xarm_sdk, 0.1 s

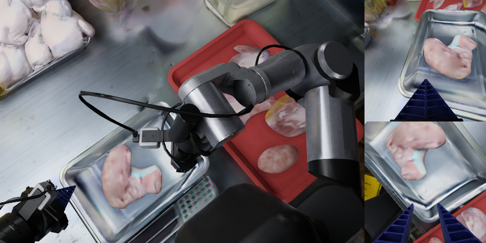R 299 -78 236, 12 27 -95, 79 -61 -8, 45. L 392 175 217, 25 -75 -62, -97 -23 -11, 0. Camera 141 23 1026, 26 -20 -94, -61 -79 0
right.set_servo_cartesian([299.1, -77.9, 236.3, -175.3, -16.8, 50.9])
right.set_gripper_position(373)
left.set_servo_cartesian([392.1, 174.5, 216.8, -169.8, -51.3, -84.7])
left.set_gripper_position(0)

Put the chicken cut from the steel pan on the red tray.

right.set_servo_cartesian([296.9, -68.6, 234.3, -175.1, -16.2, 51.7])
right.set_gripper_position(364)
left.set_servo_cartesian([395.1, 168.4, 218.1, -168.9, -51.3, -87.8])
